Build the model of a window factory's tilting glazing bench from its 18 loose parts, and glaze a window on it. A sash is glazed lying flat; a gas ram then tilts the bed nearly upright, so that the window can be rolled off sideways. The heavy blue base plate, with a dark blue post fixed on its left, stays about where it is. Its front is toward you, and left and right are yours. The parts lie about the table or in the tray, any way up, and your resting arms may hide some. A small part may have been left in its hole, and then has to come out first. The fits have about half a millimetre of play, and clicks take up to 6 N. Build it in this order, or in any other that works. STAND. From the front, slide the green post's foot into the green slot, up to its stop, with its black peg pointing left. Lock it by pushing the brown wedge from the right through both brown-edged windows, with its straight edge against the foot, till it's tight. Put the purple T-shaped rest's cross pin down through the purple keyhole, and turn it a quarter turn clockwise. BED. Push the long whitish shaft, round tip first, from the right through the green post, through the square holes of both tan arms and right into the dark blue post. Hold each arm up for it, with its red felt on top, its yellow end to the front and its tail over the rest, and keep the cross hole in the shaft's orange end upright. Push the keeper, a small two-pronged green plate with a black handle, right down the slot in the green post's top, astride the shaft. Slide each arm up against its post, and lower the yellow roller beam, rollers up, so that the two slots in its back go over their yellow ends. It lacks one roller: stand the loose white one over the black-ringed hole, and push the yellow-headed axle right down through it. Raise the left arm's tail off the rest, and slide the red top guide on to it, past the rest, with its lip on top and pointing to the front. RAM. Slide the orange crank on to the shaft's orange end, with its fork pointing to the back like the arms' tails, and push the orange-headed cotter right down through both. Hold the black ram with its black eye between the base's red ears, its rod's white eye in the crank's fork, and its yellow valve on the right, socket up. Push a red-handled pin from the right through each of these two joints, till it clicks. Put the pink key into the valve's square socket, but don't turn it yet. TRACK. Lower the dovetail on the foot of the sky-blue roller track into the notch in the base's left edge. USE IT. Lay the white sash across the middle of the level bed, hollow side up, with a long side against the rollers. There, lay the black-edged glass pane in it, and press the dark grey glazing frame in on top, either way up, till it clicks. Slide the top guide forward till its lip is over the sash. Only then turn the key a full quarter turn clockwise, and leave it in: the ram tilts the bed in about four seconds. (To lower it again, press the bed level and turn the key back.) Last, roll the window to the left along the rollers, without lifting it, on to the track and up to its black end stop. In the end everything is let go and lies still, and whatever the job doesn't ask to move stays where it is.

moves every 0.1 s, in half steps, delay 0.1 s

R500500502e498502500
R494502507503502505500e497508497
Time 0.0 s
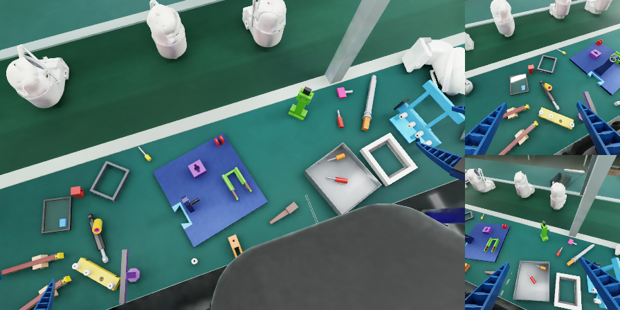C570 R596632312446559561574498567101e631609207 L405663245506558581600498494101e451638153

R488506516508504510500e491516494
R482508525513506515500e486524491
R479510530516508518500e482532490
R474510533517510522500e478538489
R471510538519514525500e474542490
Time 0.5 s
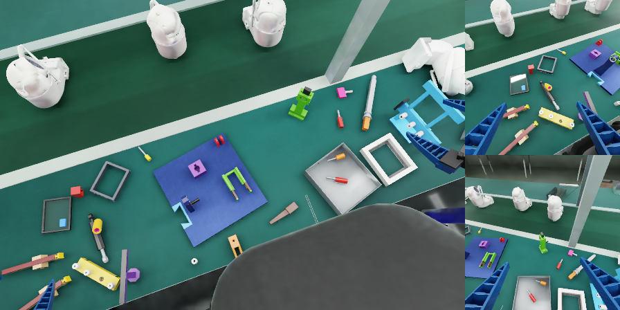C570 R592633318444546569577500563101e628614205 L405663245506558581600498494101e451638153

R468508540520516527500e470546489
R466506539522518530500e463550489
R468506540521522532500e458552488
R467504537521524532500e453554489
R468502534521526534500e449552490
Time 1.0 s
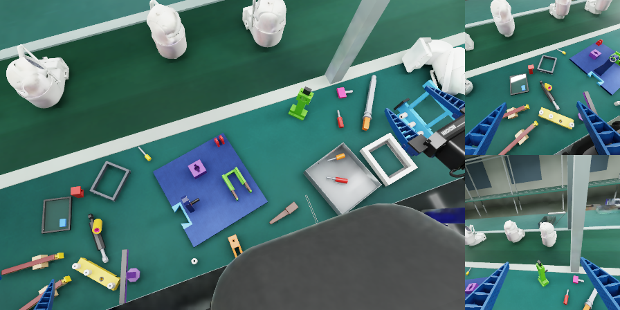C570 R586635328450517585586509549101e620626203 L405663245506558581600498494101e451638153

R469502528519528535500e446550492
R472502524515530534500e444548495
R473502520511530533500e443546497
R472502514509528531500e443542499
R473504508505528530500e445536500
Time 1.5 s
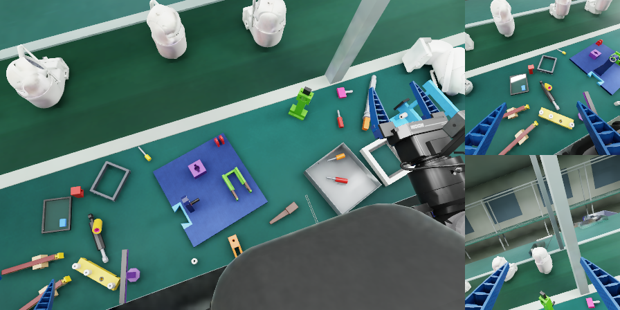C570 R580635335473493596592528527101e607638201 L405663245506558581600498494101e451638153

R474506504503526530500e448530502
R473506500500522527500e452526503
R478506499499520522500e454524504
R480504497499518522500e460520503
R482504498498514516500e467514503
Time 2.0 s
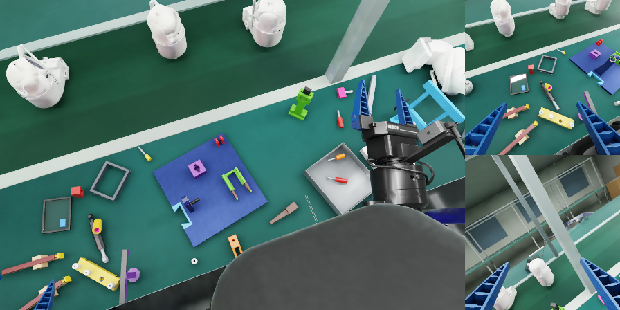C570 R576637336497489599588547508101e595645201 L405663245506558581600498494101e451638153

R484502496497508512500e475510502
R490502498498506508500e485506501
R496500499e494502501
hold
hold
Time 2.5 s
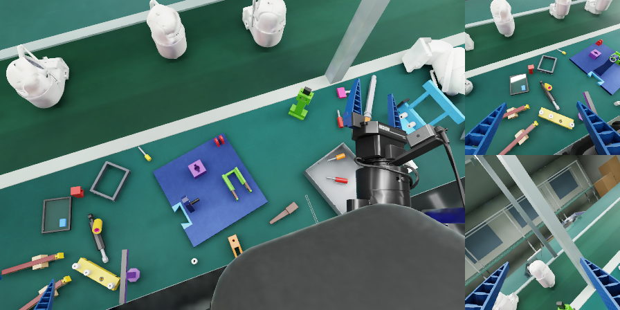C570 R573638335504490599585553501101e590647202 L405663245506558581600498494101e451638153

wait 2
R499506504500500502500e499502504
R497522514495502505500e500510516
R491546529490506510500e498520534
R480568543485506513500e498528555
R467590552477506511500e495534573
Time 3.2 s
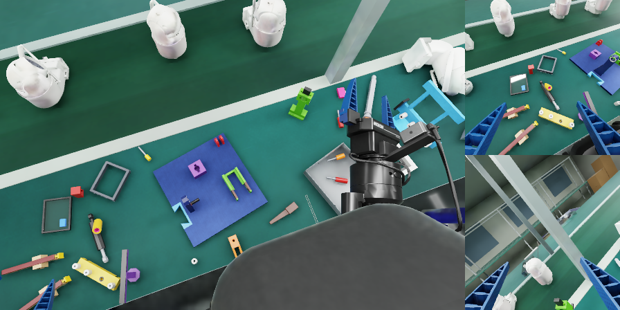C570 R573645339508496600582558495101e590649207 L405663245506558581600498494101e451638153

R456608558471506510500e492534588
R441618560466504506500e487532602
R431624558459502501500e483526611
R425620550456500494500e479518618
R427612541454498485500e474510621
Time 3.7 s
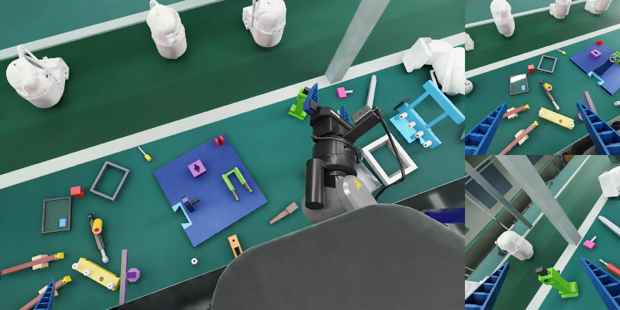C570 R561676352514529595578556472101e587656230 L405663245506558581600498494101e451638153

R436600530454496479500e470498620
R451580524454496475500e469490616
R467560517457498472500e467480607
R483538512464498471500e468476595
R494522507467498474500e473472580
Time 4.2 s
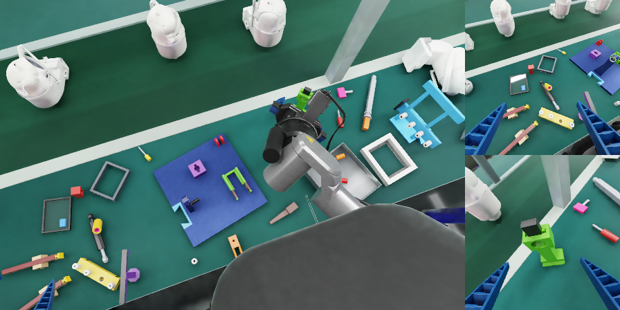C570 R549700356523562575587522455101e579655257 L405663245506558581600498494101e451638153

R503510505472500477500e479474565
R505498505482500481500e482478549
R503496503490500490500e491486529
R503498503e497494512
hold
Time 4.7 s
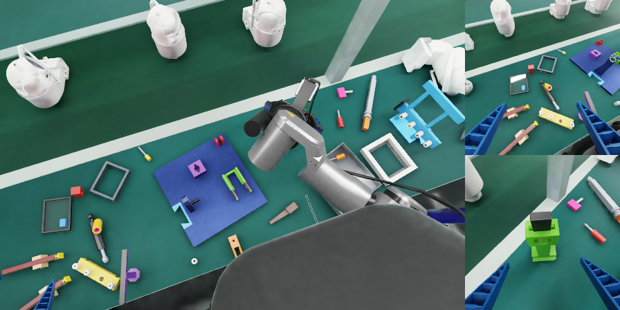C570 R550702356533571562588500453101e575650270 L405663245506558581600498494101e451638153

hold
hold
hold
R502498500500500498460
R502498500500500500460
R500500500500500500460
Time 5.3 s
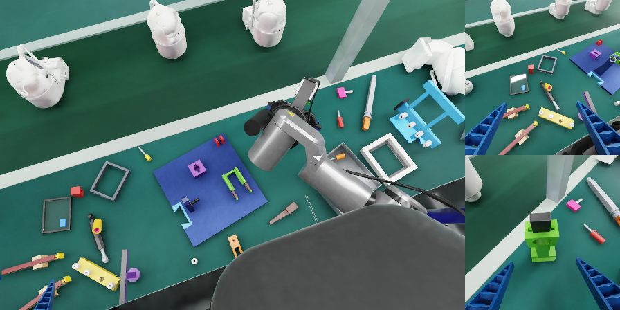C570 R550702356533571562588500453078e575650271 L405663245506558581600498494101e451638153

R500500500500500500469
R500502500500500500481
R500500500500500500492
hold
hold
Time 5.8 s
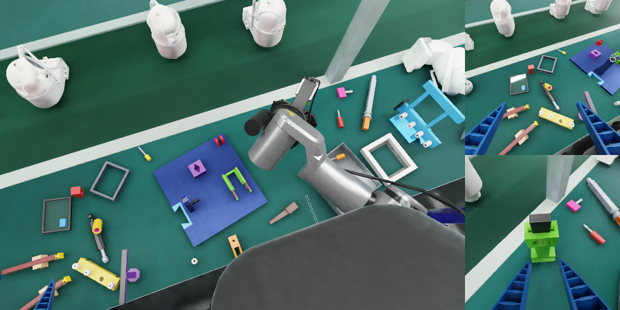C570 R550702356533571562588500453038e575650271 L405663245506558581600498494101e451638153

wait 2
R503508507
R507516516
R508520520
R508518520
R506510512
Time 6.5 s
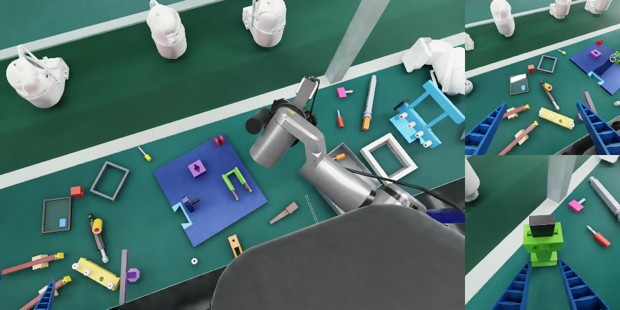C570 R551705359533571562588499453038e574649272 L405663245506558581600498494101e451638153

R506510512
R507512514e507492512
R506510510e509492512
R506508512
R504510511
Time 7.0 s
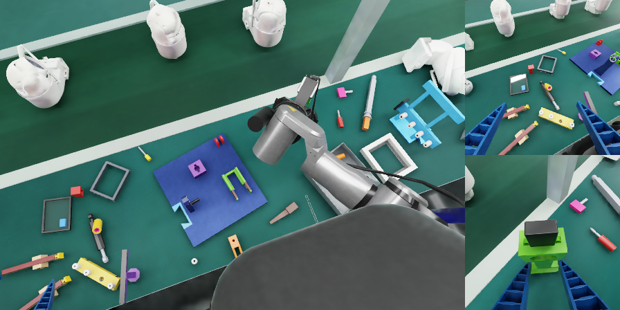C570 R553708362533571562588500453038e575648274 L405663245506558581600498494101e451638153

R506510512
R504508509
R504508509
R503504505
hold
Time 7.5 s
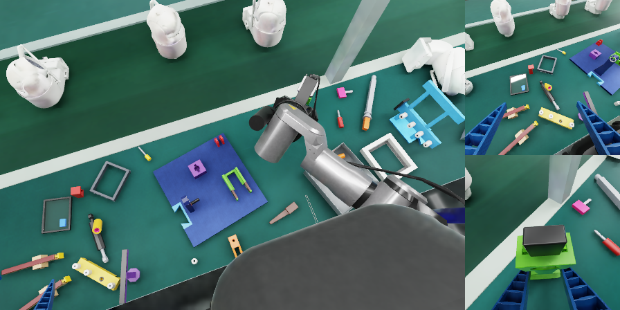C570 R554711364533571562588499453038e574648275 L405663245506558581600498494101e451638153

R500500502501500502462
R500500500501500502462
R502502500500500500476
R502502500500500500479
R500500500500500500478
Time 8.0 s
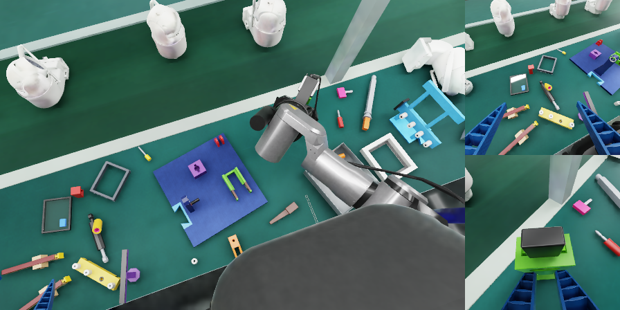C570 R554710364533571563588500453022e574648275 L405663245506558581600498494101e451638153

R500500498500500500478
R500490498
R500478500
R500480502
R500478502
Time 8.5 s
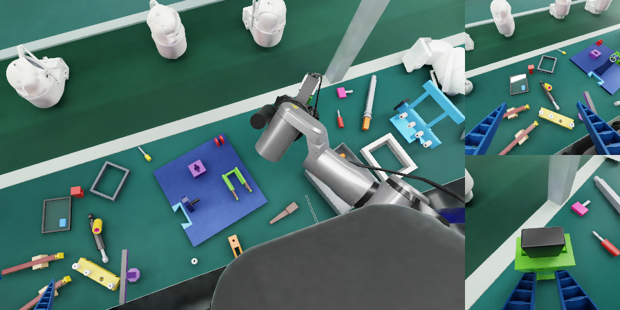C570 R554708364533571562588500453022e575647275 L405663245506558581600498494101e451638153

R500472502
R500480502
R500492502
hold
hold
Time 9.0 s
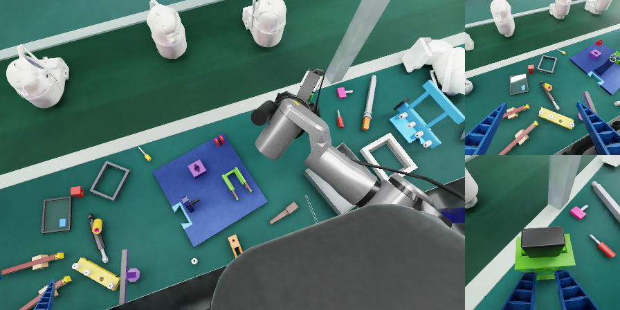C570 R554705364533571563588500453022e576647275 L405663245506558581600498494101e451638153

hold
R500498502e500500500
R497500505503496503490e503502495
R492504508505492503490e509506488
R491508510507490506490e512510482
R487506511511486507490e516514475
R485506513514482509490e520516468
R483506510514480509490e523518462
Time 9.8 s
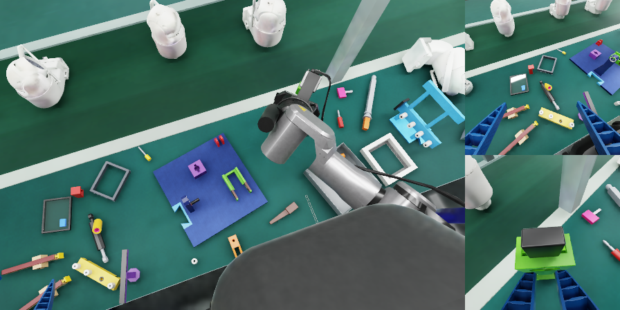C570 R551705367523567570592508462022e579649271 L405663245506558581600498494101e451638153

R486502507517478508490e524518458
R483494504521476509490e527518453
R484490498521474509490e531516448
R485484494523472507490e529514445
R486476489525472506490e530512441
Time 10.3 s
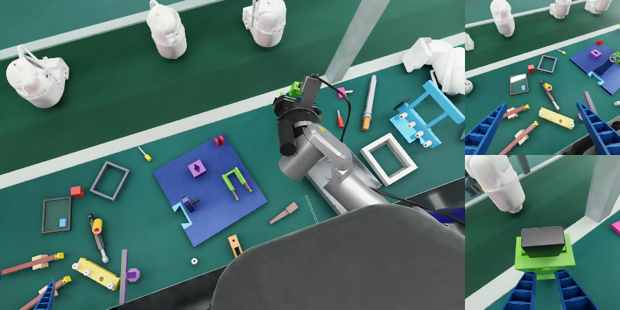C570 R546703369501554584597520486022e585653260 L405663245506558581600498494101e451638153

R487472478524472503490e530510439
R486468470524470503490e531506437
R486464462526470502490e529504435
R490462455525470500490e529500435
R486462445523468497490e527496435
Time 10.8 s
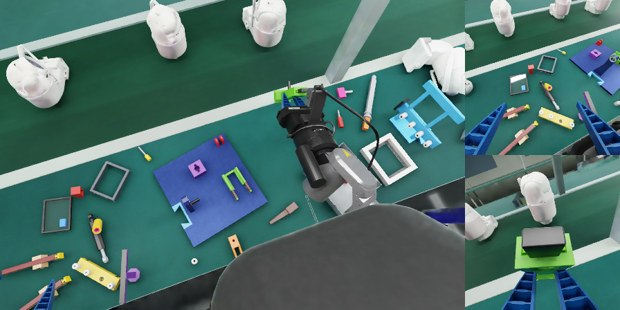C570 R541693363475532591596522519022e593655245 L405663245506558581600498494101e451638153

R487460440525470498490e525494436
R489462434524470495490e525490438
R488468429520470492490e522488441
R488468427518472492490e521486445
R490474428516474493490e518486449
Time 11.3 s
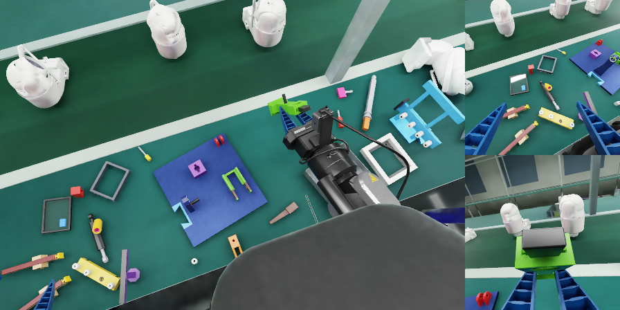C570 R536682348450515585587510549022e599653230 L405663245506558581600498494101e451638153

R490478430513474495490e515486454
R492484437514478493490e511486460
R493486443512482494490e510488467
R492490453507484497490e508488473
R496494466505488497490e505492481
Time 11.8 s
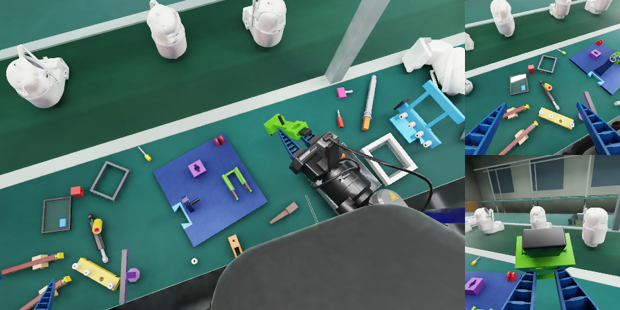C570 R533677331434508575575499566022e603650221 L405663245506558581600498494101e451638153

R499496479503494497490e503494488
R500498492e501498494
hold
hold
hold
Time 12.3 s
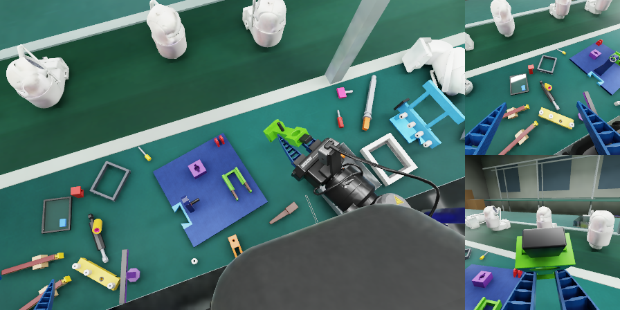C570 R533677328431508572572496569022e604649219 L405663245506558581600498494101e451638153

hold
R479494493501492502490e500502508
R428482475506472501490e506506534
R367472445508444500490e514508571
R335474406510420494490e519506605
R343494371510404482490e522496628
R383530350510400467490e519484642
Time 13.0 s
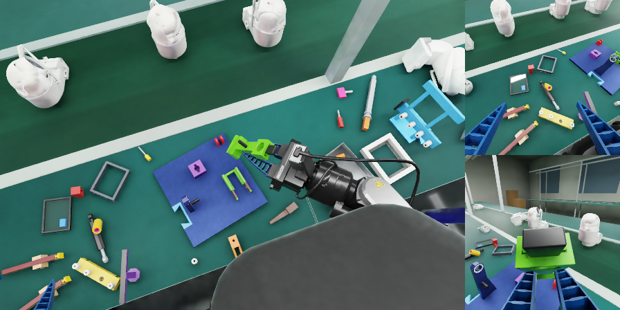C570 R507673313407508536535492593022e606649234 L405663245506558581600498494101e451638153

R447568356507404450490e516468645
R514598386507416436490e511454638
R570606436510432430490e507444623
R600596478511450433490e503442601
R599570508511468443490e501450574
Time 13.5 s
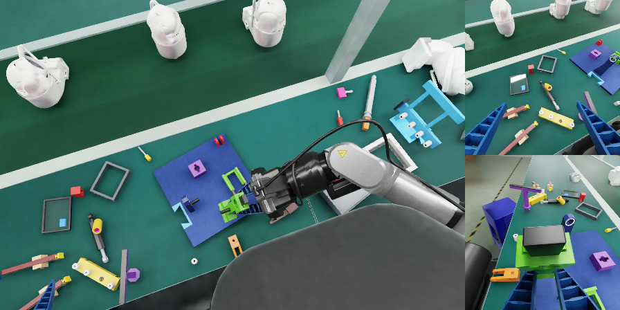C570 R506694284422554469458493591022e610640265 L405663245506558581600498494101e451638153

R566538515508484465490e500468545
R526512510503494486490e500486518
R506504501
hold
hold
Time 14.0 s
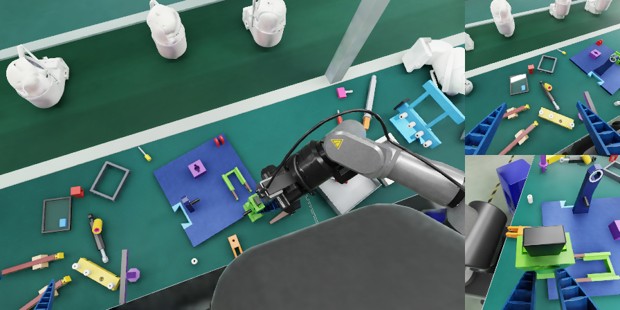C570 R517701286439571464448499585022e610634274 L405663245506558581600498494101e451638153

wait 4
R494510507e491502504
R488530518e476508513
R485534521e472508514
R491518512e484504509
R497502505
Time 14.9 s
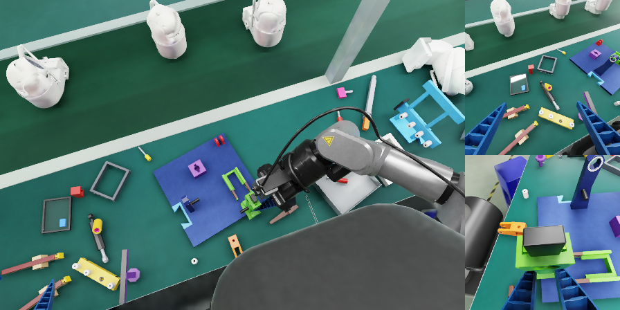C570 R515707289440571463448500585022e607635276 L405663245506558581600498494101e451638153

hold
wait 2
R500504502
R503510505502500499490
R500508508
R495506511
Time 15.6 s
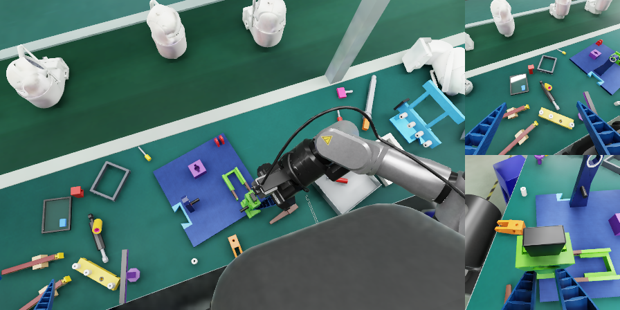C570 R515708290440571464448499585022e606636276 L405663245506558581600498494101e451638153

R491502512
R491502512
R493502513
R493500513
R496500509
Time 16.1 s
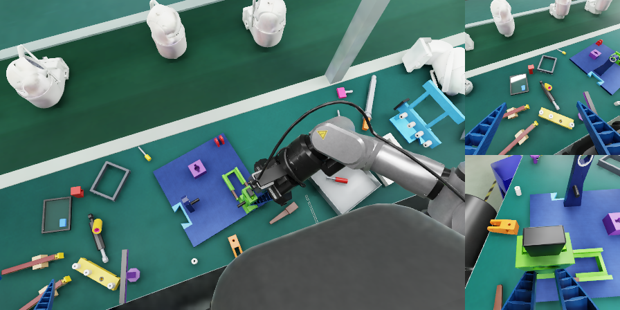C570 R513708293440571464448499585022e603636278 L405663245506558581600498494101e451638153

R494502507
R494502507
R494502509
R494500509
R494500507
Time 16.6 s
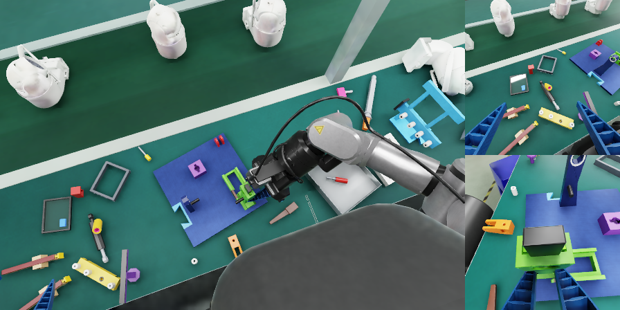C570 R512708295440571464448499585022e601636279 L405663245506558581600498494101e451638153

R495502505
R497502505
R495500505
R495500505
R497502505
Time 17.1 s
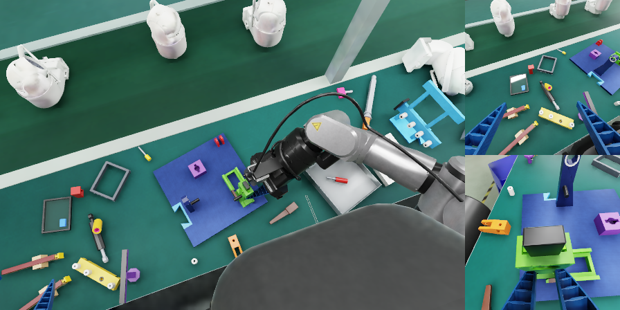C570 R511708297440571464448499585022e599636280 L405663245506558581600498494101e451638153

R497502505
R495500505
R495500505
R495502505
R497502505
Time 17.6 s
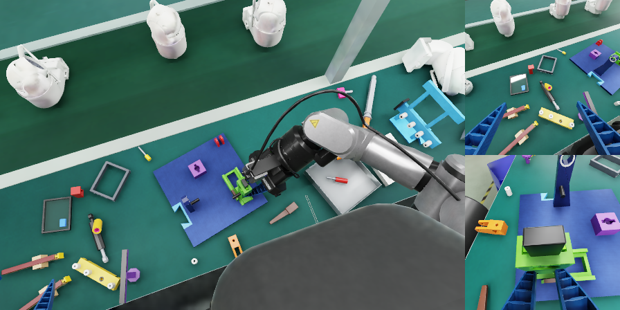C570 R510708298440571464448499585022e598636281 L405663245506558581600498494101e451638153

R495502505
R495502505
R497502503
hold
hold
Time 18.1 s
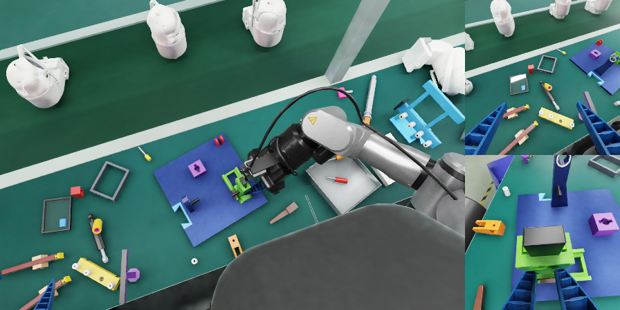C570 R510708299440571464448499585022e597636282 L405663245506558581600498494101e451638153

hold
R497502505
R491502512503500503490
R490502516
R490502516
R491502514
